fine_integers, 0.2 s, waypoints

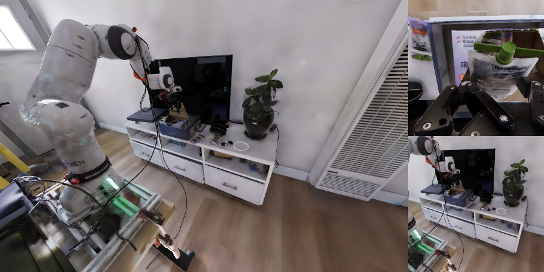R 689 159 722, 8 3 -100, 1 100 3, 62. Camera -98 -589 1121, 72 44 -54, 48 -87 -7
68892,15918,72185,197,30614,461,6181

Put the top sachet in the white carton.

70287,18845,70620,-76,30837,34,2180
